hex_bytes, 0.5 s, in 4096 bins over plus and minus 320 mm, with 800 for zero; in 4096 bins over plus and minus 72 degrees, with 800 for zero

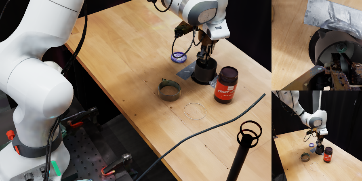R 265 908 1056, 0 100 0, 52 0 86, 11. Camera 973, 0 71 71, 100 -1 0

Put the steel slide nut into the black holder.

800800849800800800FF9
